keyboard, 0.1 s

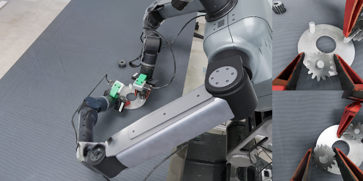R 27 772 630, -19 90 -39, -90 0 43, 42. L -60 811 629, 49 60 63, 79 -1 -61, 57. Camera 829, 0 77 64, 100 0 0

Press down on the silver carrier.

R> f1 x22
